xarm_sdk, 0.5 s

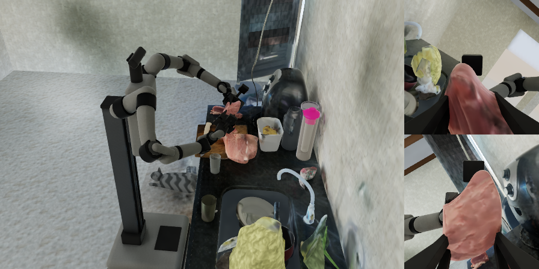R 446 29 411, 29 89 35, 84 -6 -54, 42. L 463 43 437, 5 -98 20, -83 7 55, 44. Camera 504 -1525 1339, -10 82 -56, 99 13 0
right.set_servo_cartesian([446.1, 29.1, 411.4, -56.8, -50.2, -44.8])
right.set_gripper_position(400)
left.set_servo_cartesian([463.2, 43.1, 437.5, 70.4, -54.3, 19.2])
left.set_gripper_position(412)

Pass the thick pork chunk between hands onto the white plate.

right.set_servo_cartesian([446.1, 29.1, 411.3, -56.8, -50.2, -44.8])
right.set_gripper_position(0)
left.set_servo_cartesian([463.4, 43.1, 437.8, 70.4, -54.3, 19.2])
left.set_gripper_position(796)
